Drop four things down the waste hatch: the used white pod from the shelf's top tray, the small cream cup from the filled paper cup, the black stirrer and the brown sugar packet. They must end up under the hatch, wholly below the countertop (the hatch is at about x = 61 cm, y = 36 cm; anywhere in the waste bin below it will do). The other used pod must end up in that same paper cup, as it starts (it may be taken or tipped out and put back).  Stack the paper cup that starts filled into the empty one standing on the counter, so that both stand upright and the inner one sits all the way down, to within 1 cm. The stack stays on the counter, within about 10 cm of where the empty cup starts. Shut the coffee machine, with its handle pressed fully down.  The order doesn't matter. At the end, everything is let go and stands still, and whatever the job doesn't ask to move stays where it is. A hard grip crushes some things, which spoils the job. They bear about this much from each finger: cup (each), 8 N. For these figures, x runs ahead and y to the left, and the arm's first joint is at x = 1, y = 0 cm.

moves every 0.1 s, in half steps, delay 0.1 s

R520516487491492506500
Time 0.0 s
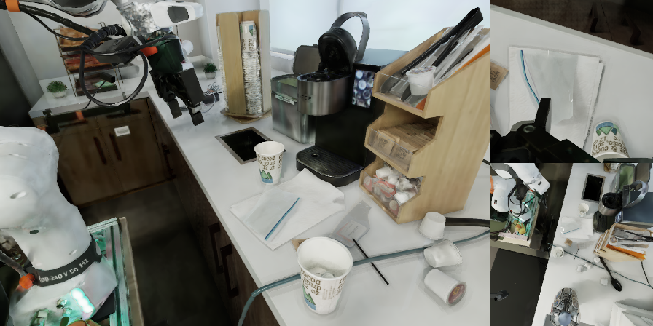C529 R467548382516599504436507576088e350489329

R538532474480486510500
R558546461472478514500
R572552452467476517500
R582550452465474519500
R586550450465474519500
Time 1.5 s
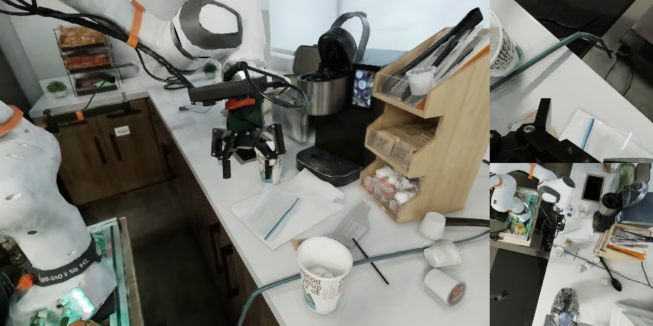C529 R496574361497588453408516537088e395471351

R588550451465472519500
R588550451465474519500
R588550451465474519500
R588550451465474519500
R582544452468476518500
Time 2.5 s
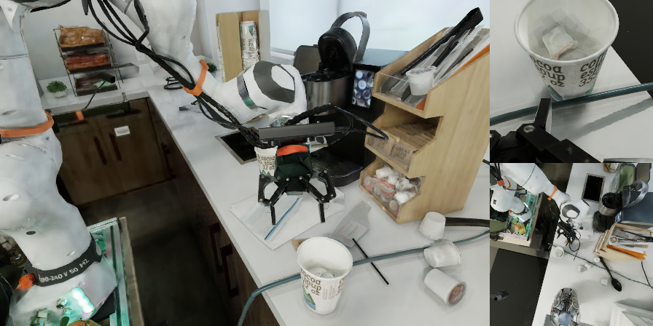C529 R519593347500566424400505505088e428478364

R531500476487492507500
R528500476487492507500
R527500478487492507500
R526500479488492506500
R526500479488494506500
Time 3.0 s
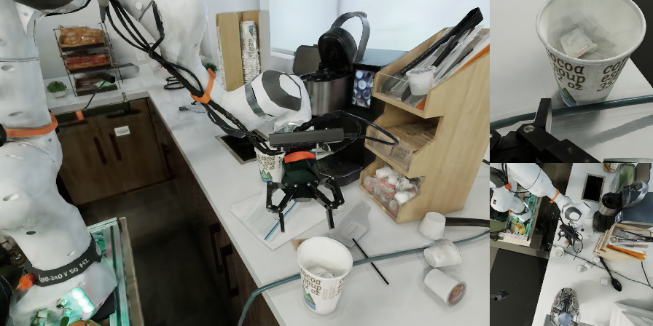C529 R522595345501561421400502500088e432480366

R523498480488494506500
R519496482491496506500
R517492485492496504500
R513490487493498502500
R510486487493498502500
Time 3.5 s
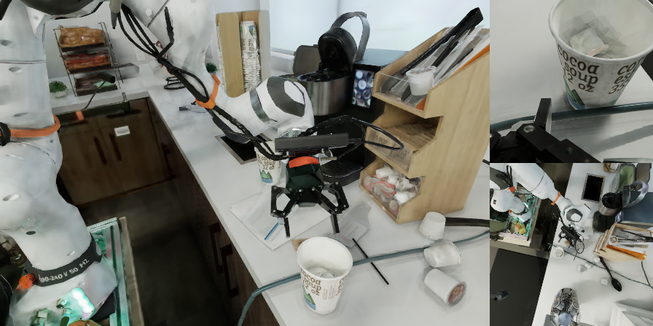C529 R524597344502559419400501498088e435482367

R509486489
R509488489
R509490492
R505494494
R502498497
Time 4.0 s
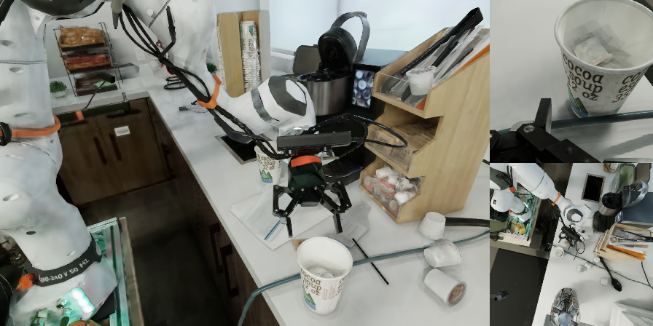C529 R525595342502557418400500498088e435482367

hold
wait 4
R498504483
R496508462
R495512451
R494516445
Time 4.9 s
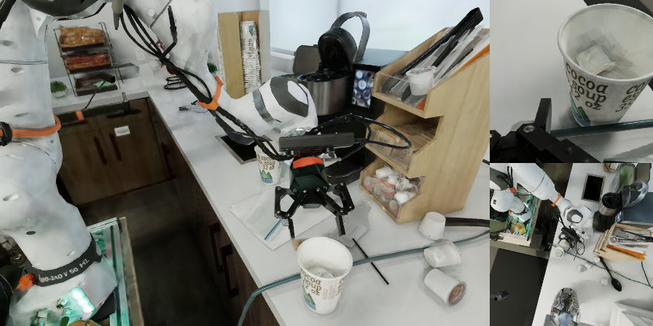C529 R526595338501555417400500498088e436482367

R495518464506498499500
R496518469508498499500
R497518475508498499500
R495516476507498498500
R496514482507496498500
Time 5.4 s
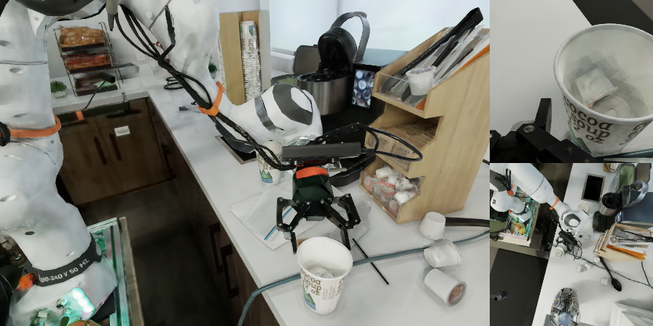C529 R526596332500555417400499499088e436483365

R495514484507496498500
R495514484507496498500
R495514484507498498500
R495514481507498498500
R495514484507498498500
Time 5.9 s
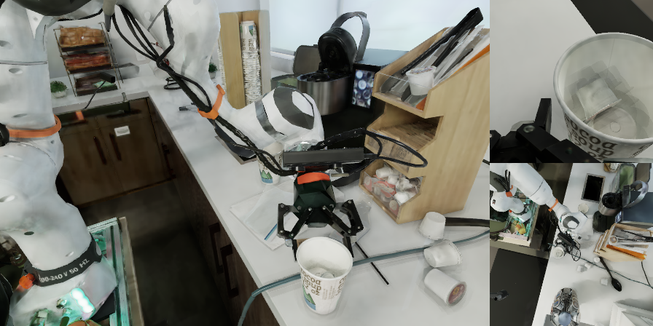C529 R526597328500555416400499499088e437482365

R494514488507498498500
R495512494507496498500
R494512498507496498500
R496510499507496498500
R494510501507498498500
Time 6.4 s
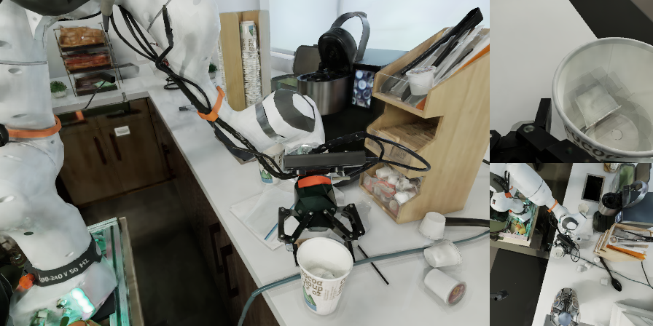C529 R526597327501555416400499499088e437482364

R494510501507498498500
R493506500507498498500
R494502498
R494496501
R496494502
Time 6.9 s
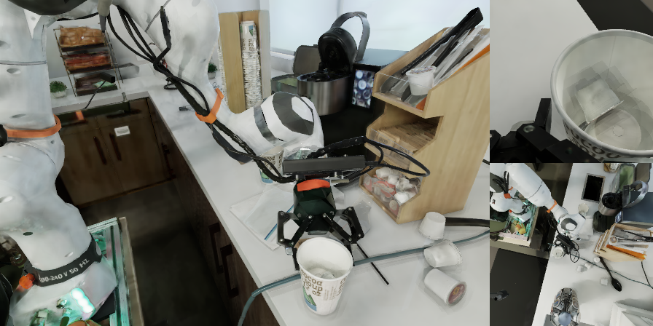C529 R525599327502557418400500498088e436482363

R498494503
R499498502
hold
hold
hold
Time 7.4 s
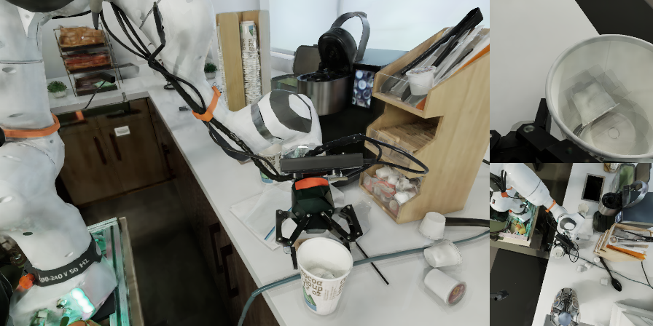C529 R525598327502558419400500497088e435481363

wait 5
R502502501499502502488
R502502501499502502488
R502502501499502502491
hold
hold
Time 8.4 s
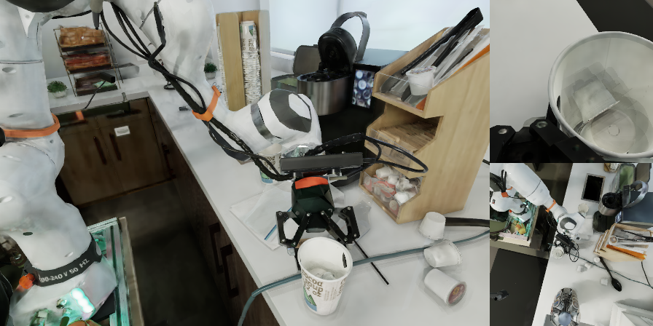C529 R525598327502558418400500497076e435481363

hold
hold
hold
hold
hold
hold
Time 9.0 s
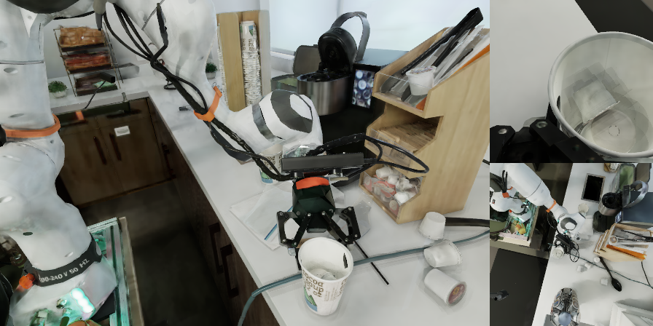C529 R525598327502557418400500498076e436482363

hold
hold
hold
hold
R499472504
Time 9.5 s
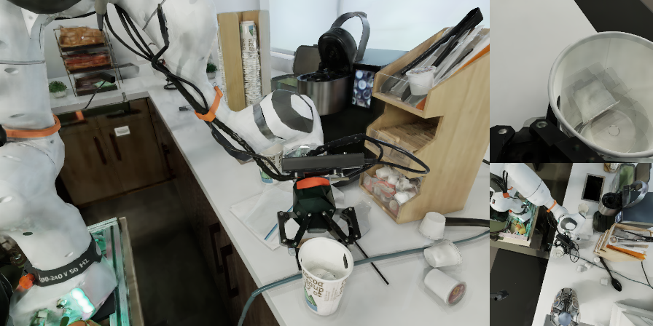C529 R525598327501557418400500498076e435482363

R498442509
R499414512
R499386512
R496400509
R491424506
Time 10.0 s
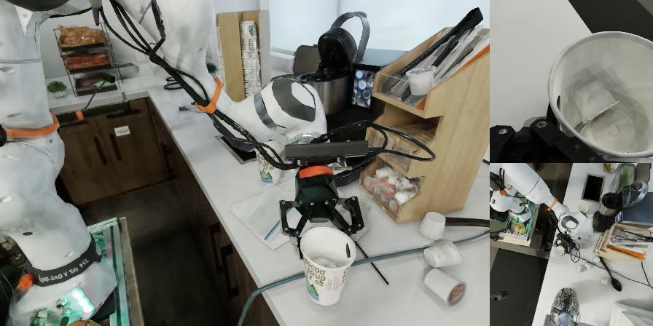C529 R527589329500558418400500500076e433480363

R489452501
R487468500
R486476499
R486476499
R487478500
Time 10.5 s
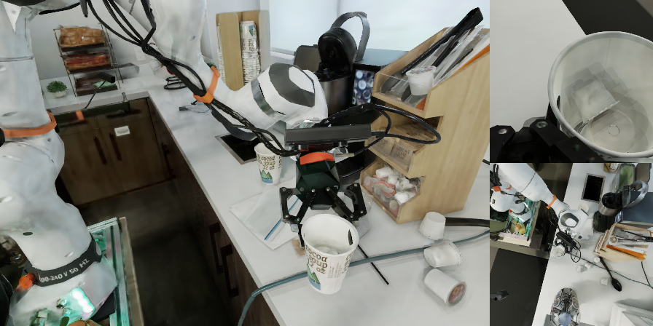C529 R526586329500558418400499499076e430479362

R490480500
R493486500
R497494498
R499500494
R504502495
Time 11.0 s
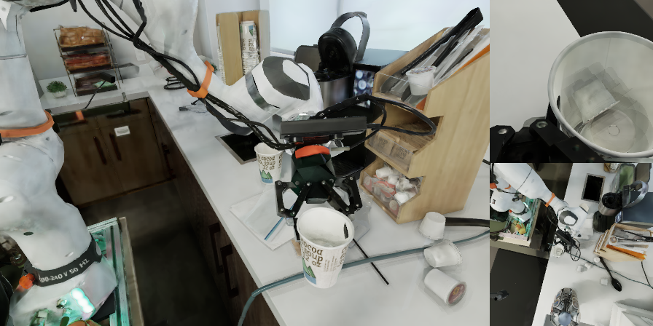C529 R524583329501558418400499498076e428477361

R505504496
R507502498
R507502500
R507502500
R507502500
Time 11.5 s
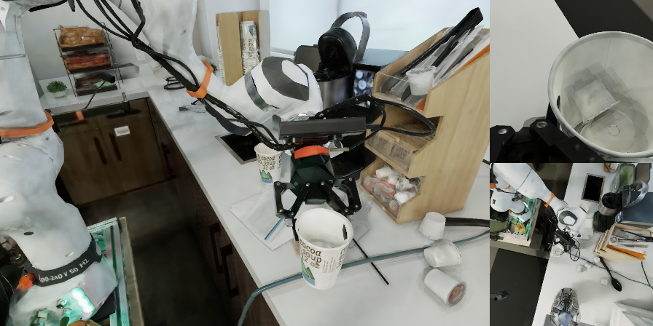C529 R524583329501558418400499498076e427477361

R508502499
R507502498
R507502498
R507504500
R507504500
R506504502
R506502502
R504502501
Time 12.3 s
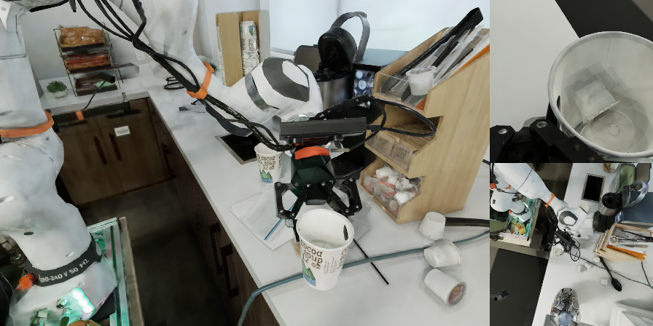C529 R525583329501557418400499498076e428477361

hold
hold
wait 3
R488500526502494497500
R475498552504488495500
R460496575504482495500
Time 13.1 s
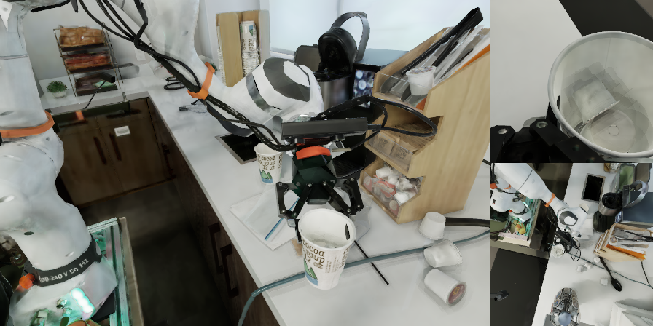C529 R526584331503558419400499496076e427477362

R445492589503480492500
R435488591504478491500
R432486589506478489500
R431486583506478489500
R431486581506480489500
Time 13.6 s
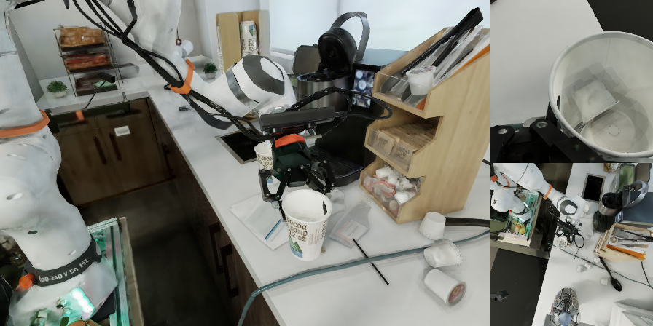C529 R519584348515559421402502483076e420475362

R432486579506480489500
R434486580506480489500
R436486580506480492500
R436486580506480492500
R435488579507480490500
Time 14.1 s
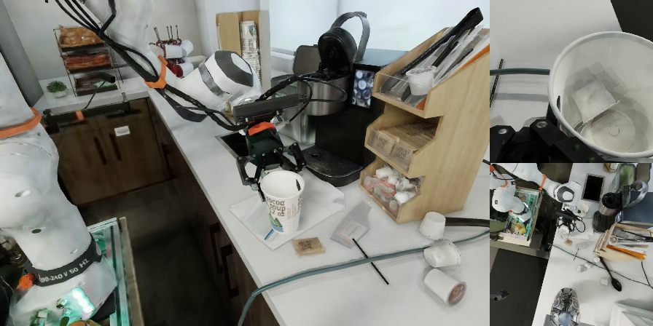C529 R511583365528561425405506469076e412473362

R435490579507480490500
R432490579507482490500
R433490577506482492500
R433490577508482493500
R432490576508484493500
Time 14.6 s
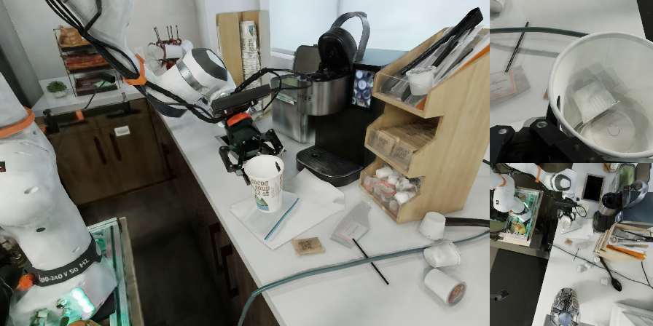C529 R504582382541561432411510456076e406471361

R432490576509484494500
R433492575509484494500
R433492575509484494500
R434492573508484493500
R434492573508484493500
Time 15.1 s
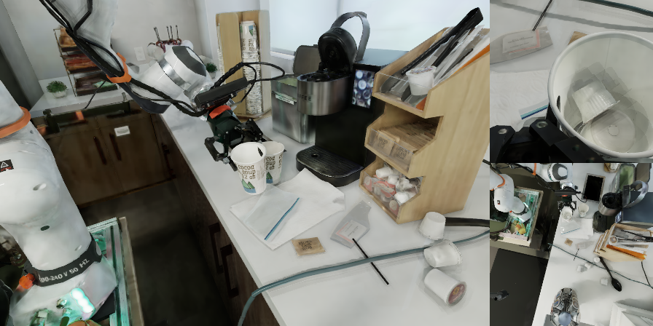C529 R495582398551561440418515445076e402471362

R436492574508484493500
R440494575509484494500
R442494576509484494500
R450496578509484494500
R458496581508484493500
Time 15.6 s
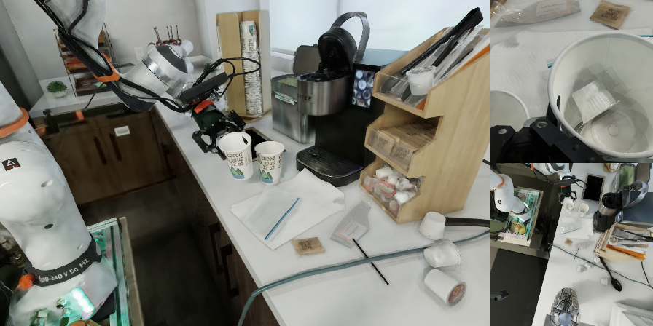C529 R487581415561561450427519434076e399471363

R467498586510486493500
R478502591514486491500
R489508597520488490500
R496512598523490490500
R503516598526492489500
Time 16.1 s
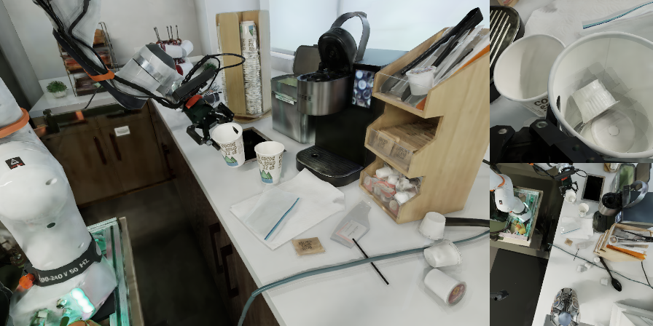C529 R483581431568563463435529429076e400471366

R507516599526492489500
R515518599526492489500
R517518599526492489500
R519520600526492492500
R519520600526492492500
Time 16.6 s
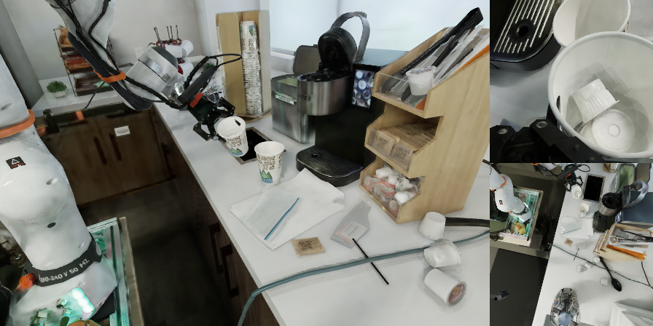C529 R486584449574563478443543430076e405473372

R521520601526492492500
R522520600527492491500
R522522600527492491500
R521522601527492491500
R521522601528492493500
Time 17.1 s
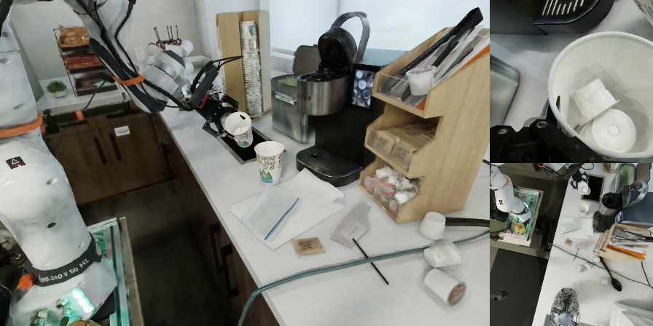C529 R490587466579561494451556434076e412476379

R522522603528492493500
R522520603528492493500
R524520604529492492500
R524520604529492492500
R524522604529492492500
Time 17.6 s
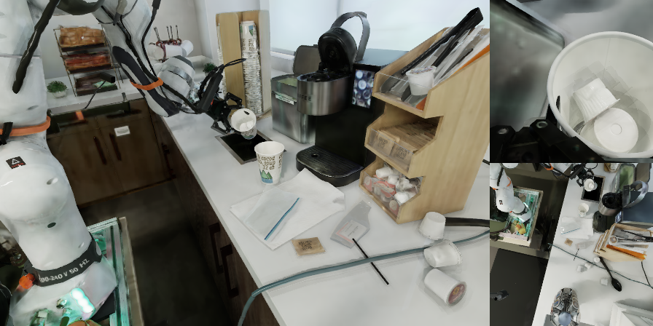C529 R494590484582557509459569440076e419482387

R524522604528492493500
R523522601528492493500
R521518591536494495500
R519516580545498494500
R516512571552500495500
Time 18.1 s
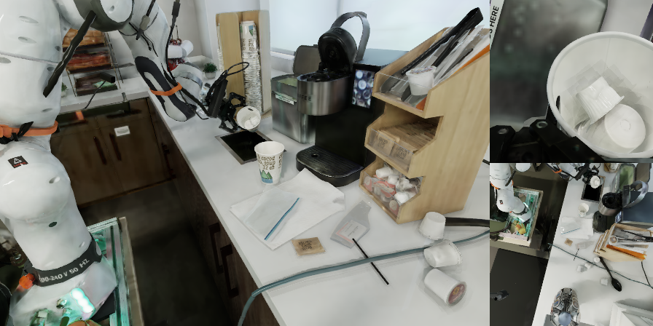C529 R498593500583550524466580452076e424488395

R515510562553502493500
R509506547542502497500
R508504539541502496500
R508498536541502496500
R507494528534502496500
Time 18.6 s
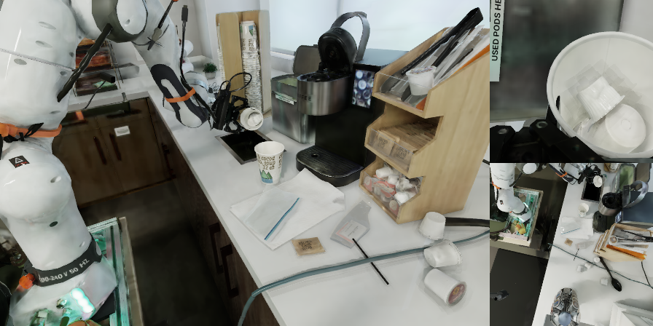C529 R500595509584540536468591474076e427492399

R503490512535504494500
R502484501538504494500
R499480494542504492500
R495480486543504493500
R493478480543504493500
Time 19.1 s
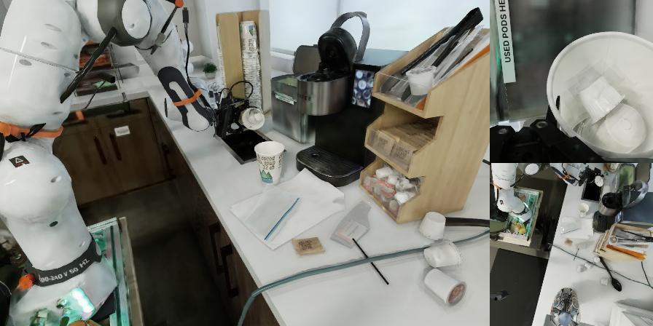C529 R501594511585529543471595494076e428494400

R491476478543504493500
R490478480532502494500
R489482484521502496500
R490482487512502497500
R493482490510502497500
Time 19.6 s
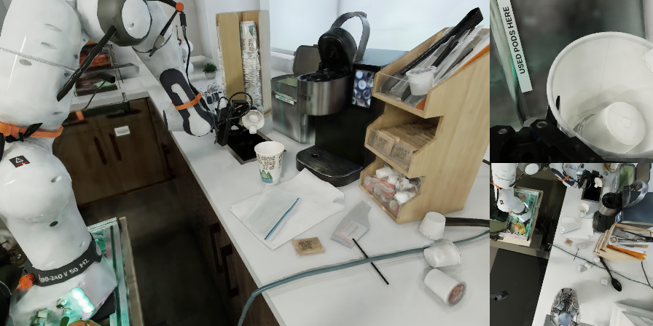C529 R501593509586520546472596509076e428494400

R492482491508502496500
R493482490508502496500
R492484491505500496500
R492488491
R496490492
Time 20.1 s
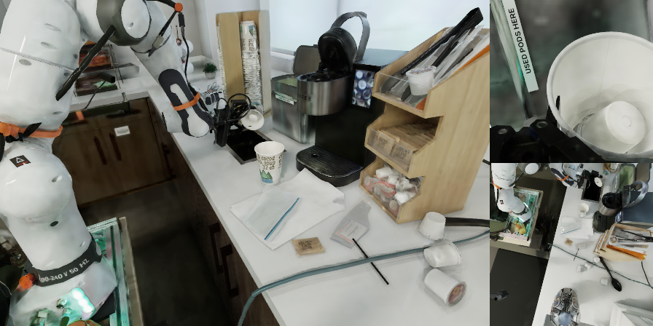C529 R500592509587518547474596512076e428493400

R499492494
R501496496
hold
hold
R502504501
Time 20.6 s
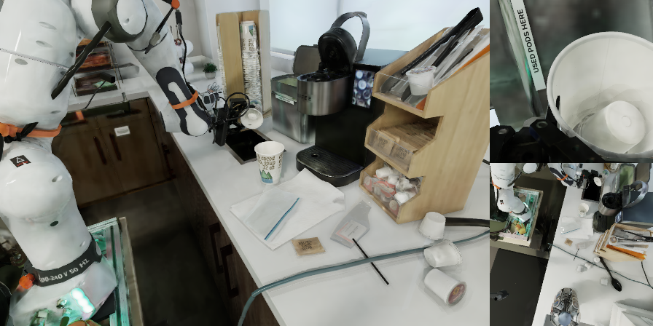C529 R500591507587517547474596513076e427492399

R502504504
R502504504
R502504504
R502504504
R502504504
R502504504
R502504504
R502504504
R502504504
R502504504
R502504504
R502496501485498503500
R503490500469496504500
R504482495455494506500
R505472486447496507500
R503464480444494507500
